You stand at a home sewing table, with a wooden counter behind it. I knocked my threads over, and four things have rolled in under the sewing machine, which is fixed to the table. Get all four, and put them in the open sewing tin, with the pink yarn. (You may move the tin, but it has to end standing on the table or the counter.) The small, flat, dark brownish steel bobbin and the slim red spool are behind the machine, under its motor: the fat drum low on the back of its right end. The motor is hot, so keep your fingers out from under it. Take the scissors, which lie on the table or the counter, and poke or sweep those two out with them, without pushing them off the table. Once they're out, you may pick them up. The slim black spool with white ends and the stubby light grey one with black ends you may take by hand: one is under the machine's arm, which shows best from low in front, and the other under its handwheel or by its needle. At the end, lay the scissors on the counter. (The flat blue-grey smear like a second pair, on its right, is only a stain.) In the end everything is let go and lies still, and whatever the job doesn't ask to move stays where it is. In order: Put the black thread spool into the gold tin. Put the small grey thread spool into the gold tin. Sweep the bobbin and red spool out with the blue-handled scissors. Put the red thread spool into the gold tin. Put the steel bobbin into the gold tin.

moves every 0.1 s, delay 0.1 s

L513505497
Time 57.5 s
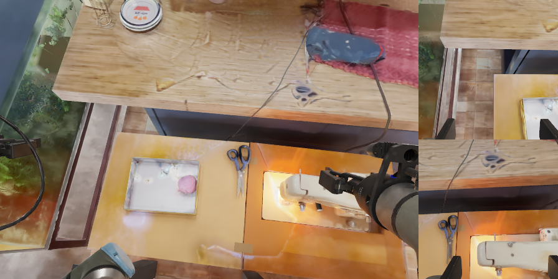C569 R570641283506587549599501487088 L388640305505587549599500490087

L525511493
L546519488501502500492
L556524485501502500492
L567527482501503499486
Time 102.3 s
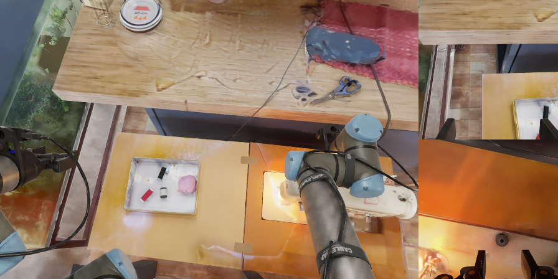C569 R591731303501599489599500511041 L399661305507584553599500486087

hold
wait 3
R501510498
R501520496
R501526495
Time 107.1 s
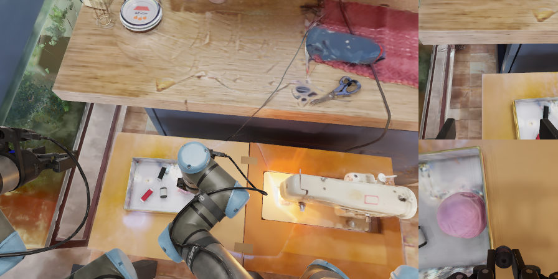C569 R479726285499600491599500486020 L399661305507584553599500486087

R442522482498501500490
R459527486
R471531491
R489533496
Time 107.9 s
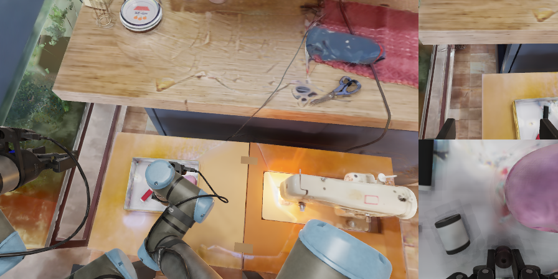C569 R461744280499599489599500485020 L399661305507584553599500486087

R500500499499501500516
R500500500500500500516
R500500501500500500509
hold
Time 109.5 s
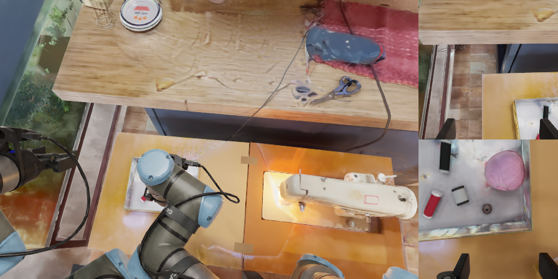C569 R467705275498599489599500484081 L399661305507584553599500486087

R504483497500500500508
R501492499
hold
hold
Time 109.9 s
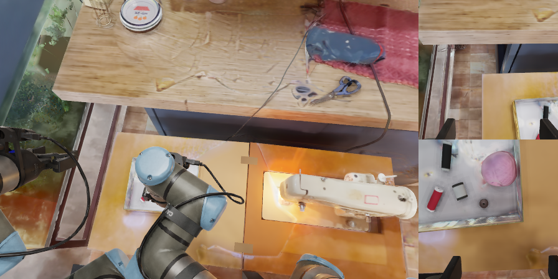C569 R468701274498599489599500484088 L399661305507584553599500486087

hold
hold
hold
hold
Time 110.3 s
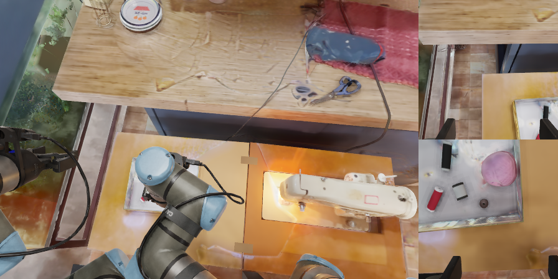C569 R468701274498599489599500484088 L399661305507584553599500486087

hold
hold
hold
hold
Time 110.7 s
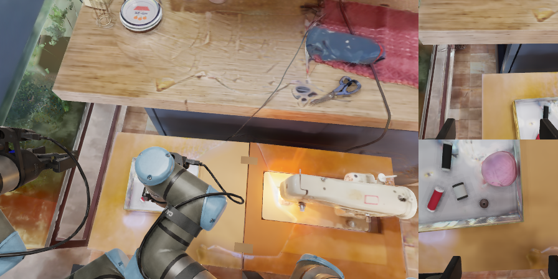C569 R468701274498599489599500484088 L399661305507584553599500486087

hold
hold
hold
hold
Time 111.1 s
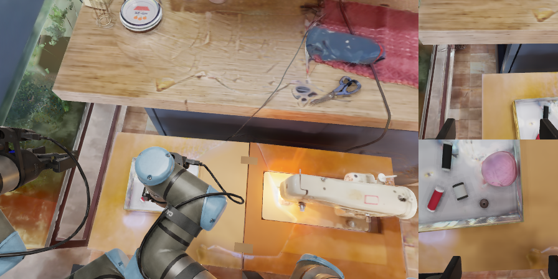C569 R468701274498599489599500484088 L399661305507584553599500486087

done
